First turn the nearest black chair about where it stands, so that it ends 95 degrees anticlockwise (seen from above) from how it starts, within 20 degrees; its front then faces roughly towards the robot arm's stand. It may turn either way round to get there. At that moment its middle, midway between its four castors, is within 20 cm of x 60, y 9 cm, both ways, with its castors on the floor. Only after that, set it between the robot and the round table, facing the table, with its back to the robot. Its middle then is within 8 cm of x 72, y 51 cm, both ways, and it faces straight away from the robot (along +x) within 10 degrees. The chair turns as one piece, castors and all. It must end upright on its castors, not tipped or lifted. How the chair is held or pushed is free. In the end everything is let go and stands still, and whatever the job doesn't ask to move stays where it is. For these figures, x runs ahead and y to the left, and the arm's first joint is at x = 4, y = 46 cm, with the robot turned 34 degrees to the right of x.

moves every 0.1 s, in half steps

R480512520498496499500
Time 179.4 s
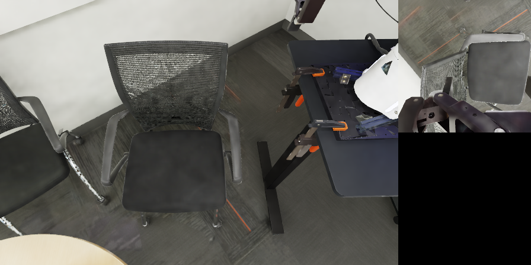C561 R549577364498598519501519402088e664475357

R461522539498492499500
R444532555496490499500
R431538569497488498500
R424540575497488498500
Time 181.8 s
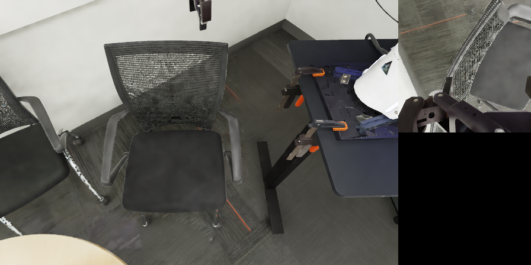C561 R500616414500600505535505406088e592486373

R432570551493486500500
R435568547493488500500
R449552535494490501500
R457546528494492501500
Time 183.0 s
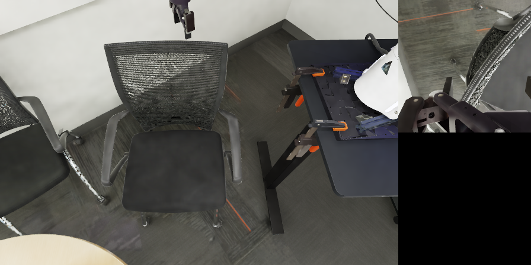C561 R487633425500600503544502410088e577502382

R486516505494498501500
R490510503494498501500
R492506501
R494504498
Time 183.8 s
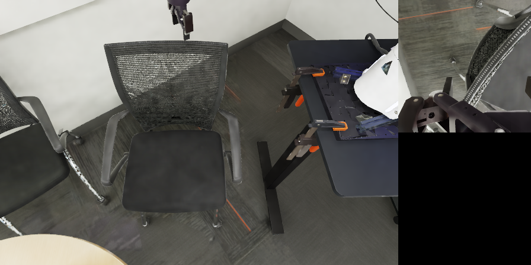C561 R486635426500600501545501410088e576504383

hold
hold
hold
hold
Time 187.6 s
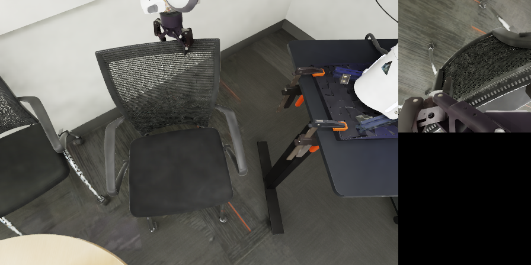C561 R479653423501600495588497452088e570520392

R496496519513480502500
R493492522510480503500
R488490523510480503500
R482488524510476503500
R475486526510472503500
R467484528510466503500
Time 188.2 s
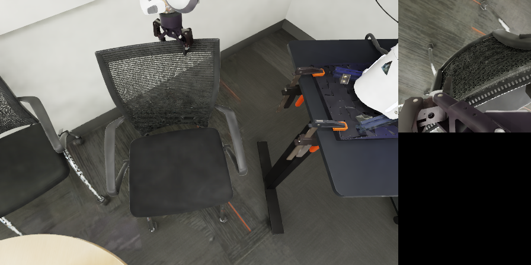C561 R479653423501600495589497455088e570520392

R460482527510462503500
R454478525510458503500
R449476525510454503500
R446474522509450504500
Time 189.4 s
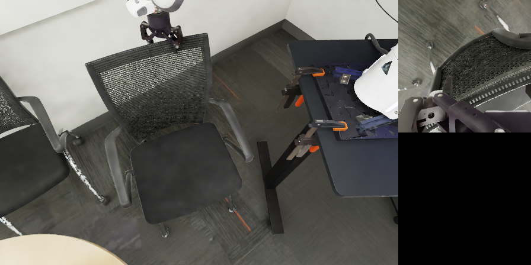C561 R469653422503600495597496475088e567529393

R500500500
R513500510
R513500510
R511500508
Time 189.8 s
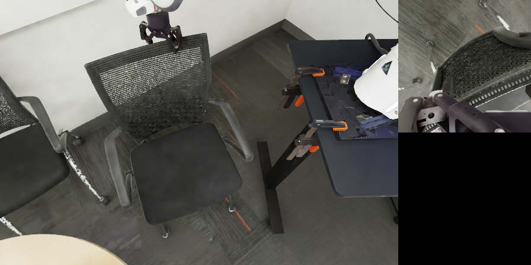C561 R469653422502600494597496474088e567529393

R511500508
R511500508
R511500508
R508500516509500502500
R504498525514502505500
R501498526514492505500
R499498524514480505500
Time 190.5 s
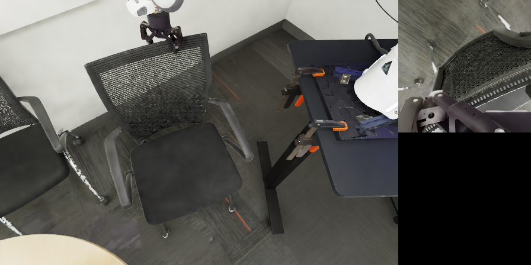C561 R469653422501600494597497474088e567529393

R496496522513478502500
R492492521513478502500
R487490518513476502500
R484488515513472502500
R476486512512468504500
R470484507512464504500
R463482503512460504500
R457478498512456504500
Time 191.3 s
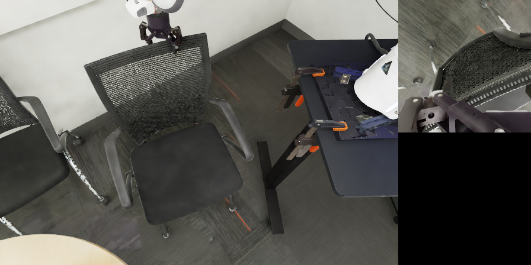C561 R469653421501600495597497476088e567529393

R452478491512452504500
R450478487512450504500
R500500500500500500500
hold
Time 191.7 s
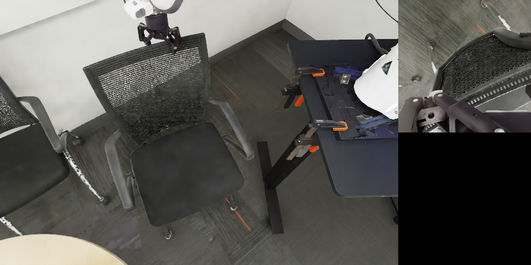C561 R467653420502600495598497478088e566530393

R510500510
R510500510
R508500509
R508500509
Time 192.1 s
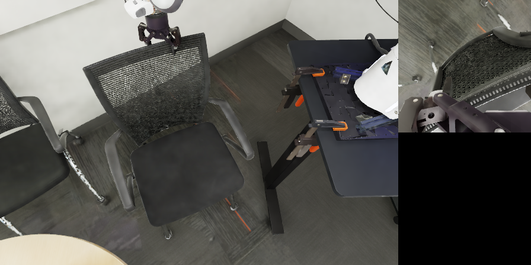C561 R468653420502600494597497477088e567530393

R508500509
R508500509
R504500518509500502500
R500498527515500504500
R496498525515490504500
R495498524515480504500
R492496521513478502500
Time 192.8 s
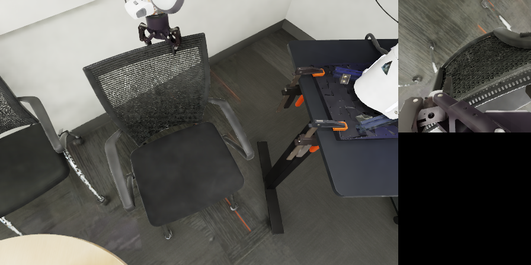C561 R468653420501600495598498478088e567529393

R487494520513478502500
R484490518513474502500
R479488514513470502500
R473486510513468502500
R466484505513464502500
R461482499512458504500
R455480494512454504500
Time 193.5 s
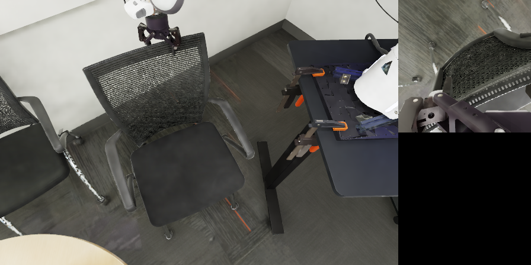C561 R467653420501600495598498479088e566530393

R451478486510450503500
R447478481510448503500
R500500500500500500500
hold
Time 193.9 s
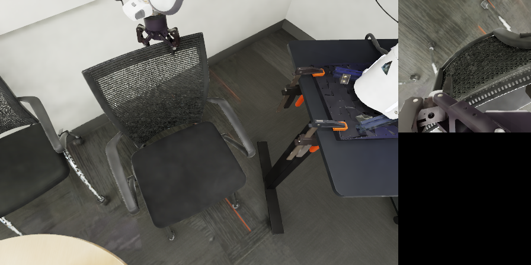C561 R466653419501600495598498482088e566530393

hold
hold
hold
hold
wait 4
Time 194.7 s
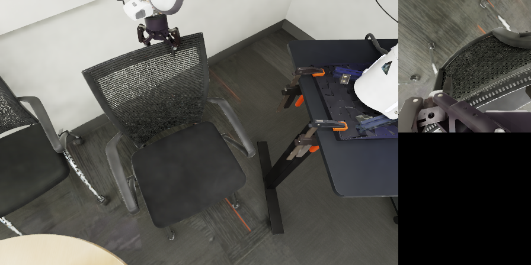C561 R467653420502600495598497481088e566530393

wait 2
R493496510506498502500
R487494520512496504500
R486494519512488504500
R485496516510478503500
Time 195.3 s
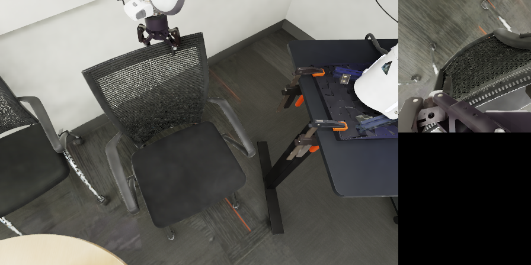C561 R467653420501600496598498481088e566530393

R482494514510476503500
R479490512510474503500
R476488509510472503500
R471486506510470503500
R464484501510466503500
R461482496509462502500
R454480491509458502500
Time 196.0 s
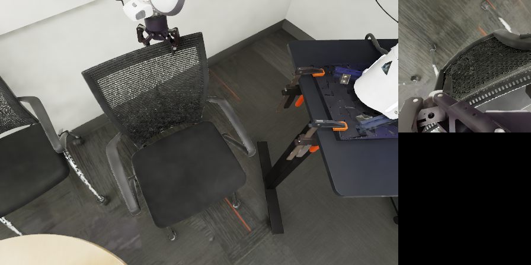C561 R466653419501600497599498483088e566530393

R451476486508456503500
R447476481508454503500
R446476475508452503500
R444478471506450502500
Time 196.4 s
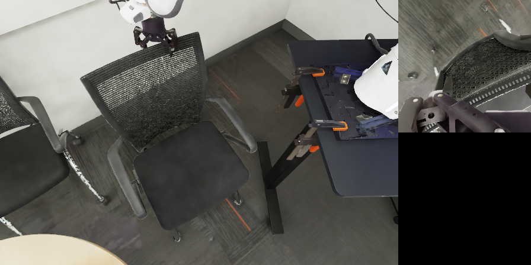C561 R464653417501600497599499489088e565531392

R500500500500500500500
R500500500
R507500510
R507500510
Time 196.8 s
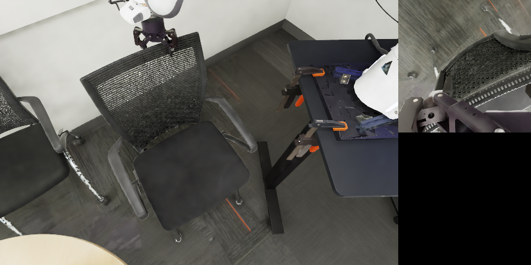C561 R464653417501600497599499489088e565531392

R506500509
R504500508
R501500506
R501500506
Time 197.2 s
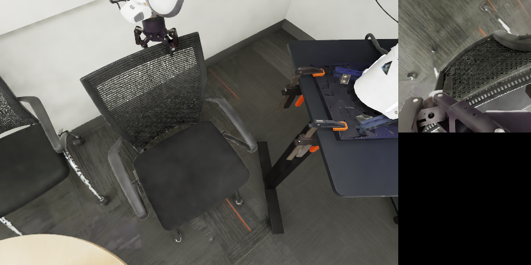C561 R465653418501600497599498489088e566531392

R499502504
R499502504
R495500514503496502500
R489498522506494502500
R487498520506484502500
R486498519506474502500
R484496515506474502500
R480494510506472502500
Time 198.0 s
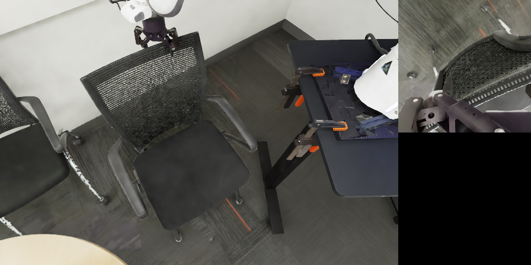C561 R465653418501600497599499490088e566531392

R477492508506470502500
R473490502506468502500
R468488496506464502500
R464484491505460504500
R459482485505458504500
R456480479505454504500
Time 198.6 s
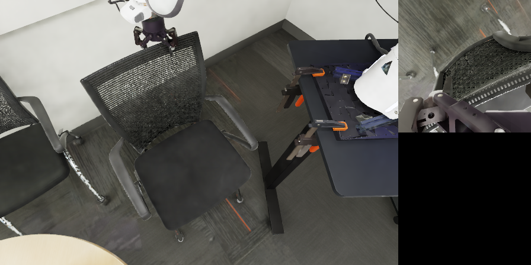C561 R464653418501600498600499493088e566531392

R452482471503452502500
R448482466503452502500
R447482461503450502500
R447482458505452504500
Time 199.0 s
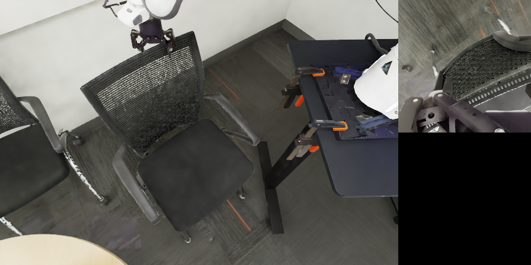C561 R463653415502600498600498501088e565532391

R447482453505452504500
R448482449503452502500
R451482446503452502500
R452484444502452504500
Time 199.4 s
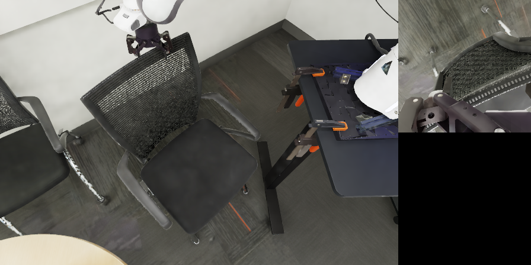C561 R460653410502600499599499512088e564534389

R456484442502452504500
R500500500500500500500
R500500500500500500500
R502500504
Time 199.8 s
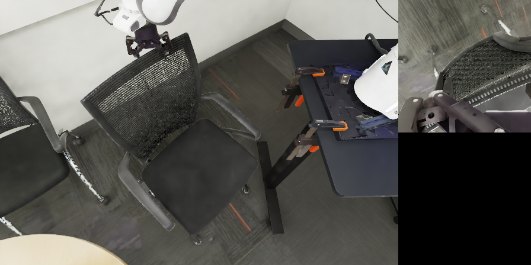C561 R460653409502600499599499514088e564533389

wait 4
R492500507502496501500
R486500512502492504500
R486500509502482504500
R485500506502474504500
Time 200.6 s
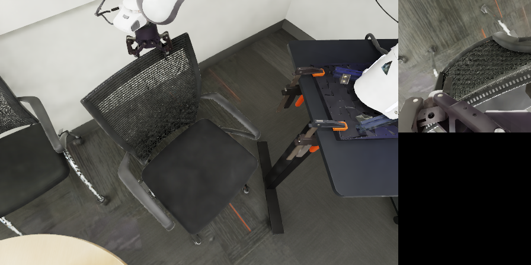C561 R460653409502600499599499514088e564533389

R483498502502474504500
R482496497502472504500
R480494493502470504500
R478492486502468504500
R474490481502464504500
R472486474502462504500
R467486468502460504500
R464484461502458504500
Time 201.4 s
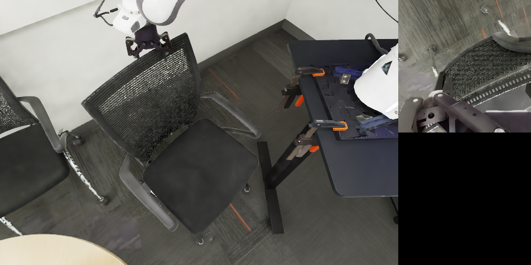C561 R459653408502600499599499517088e564533389

R462484457502456504500
R500500500500500500500
hold
hold
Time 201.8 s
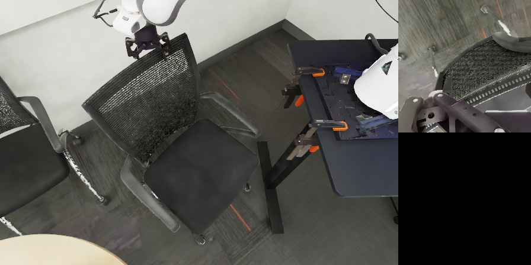C561 R459653408502600499598499518088e564533389

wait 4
R494500505502496501500
R488500509502492504500
R488500506502482504500
R486500505502472504500
R486498499502472504500
R484496495502470504500
R482494491502468504500
R479492484502466504500
R476490479502464504500
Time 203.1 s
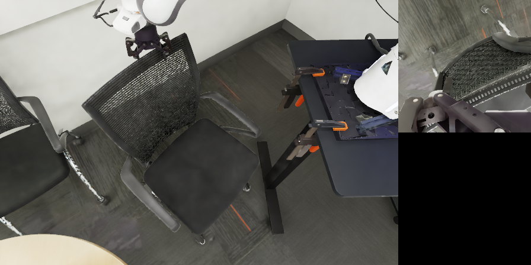C561 R459653408502600499598499519088e564533389

R474488475502462504500
R470486467502460504500
R467484463502460504500
R464484458502458504500
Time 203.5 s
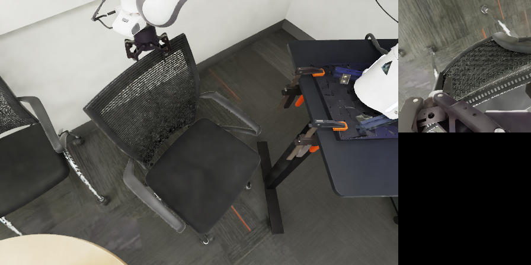C561 R459653406501600499598499522088e564533389

R462484454500458503500
R460486450500458503500
R457486448500458503500
R456486445502458504500
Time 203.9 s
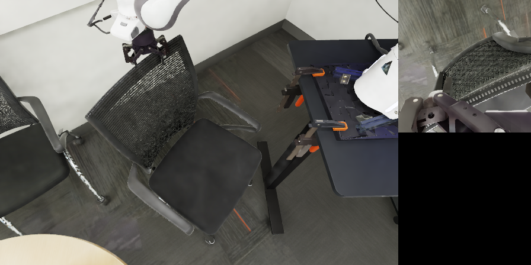C561 R458652401502600499595499531088e563534387

R455486444502458504500
R455486439502458504500
R455486437500458503500
R457486433500458503500
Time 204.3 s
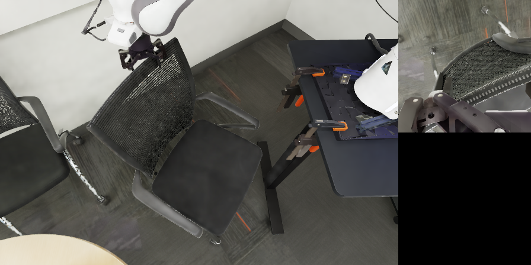C561 R455652395501600500592499539088e562534385

R459486432500458503500
R461488429500456503500
R462488427500456503500
R463488425499456502500
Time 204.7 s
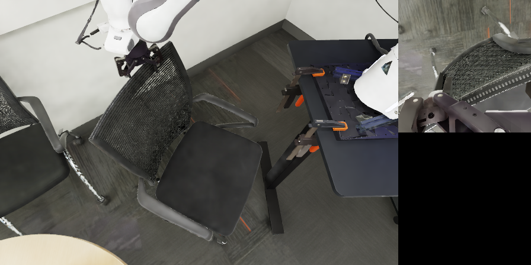C561 R453652388501600500588499547088e561535382

R465488424499456502500
R467488423499456502500
R469488424500456503500
R469490424500456503500
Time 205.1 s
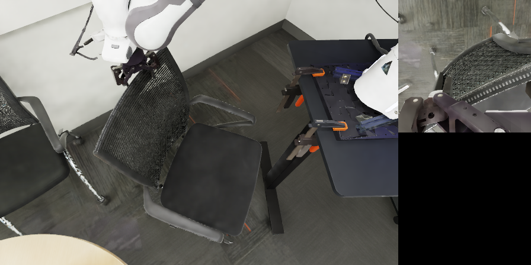C561 R452652381501600500584499555088e560535380

R500500500500500500500
R500500500
hold
hold
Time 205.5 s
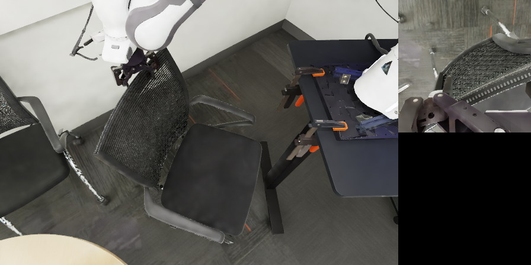C561 R452652381501600500583499555088e560535380

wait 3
R493500500499494502500
R489500502500490503500
R488500499500482503500
R486500495500474503500
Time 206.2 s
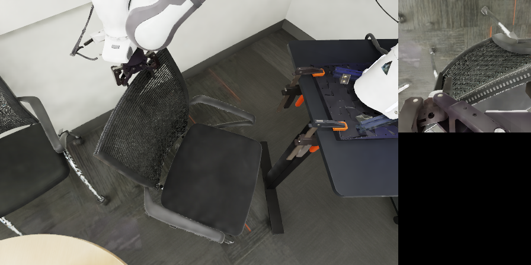C561 R452652381501600500583499556088e560535380

R486498492500472503500
R484496488500472503500
R483496482500470503500
R480494477500468503500
R479492472500466503500
R476490465500464503500
R475490459499462502500
R473490455499460502500
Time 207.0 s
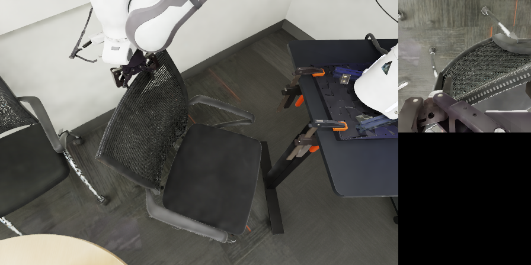C561 R452652379501600500581499558088e560535379

R473490452499460502500
R473490450500460503500
R472492447500462503500
R500500500500500500500
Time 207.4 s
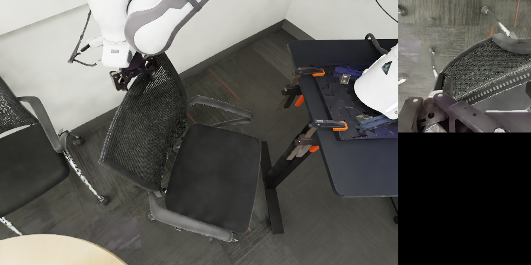C561 R452652377502600500579499562088e560536378

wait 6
R494500501499494502500
R489500502499490504500
R487500498499482504500
R486500495499474504500
R484498491499472504500
R482496487499472504500
R482496481499470504500
R479494474499468504500
R478492469499466504500
R476490462499464504500
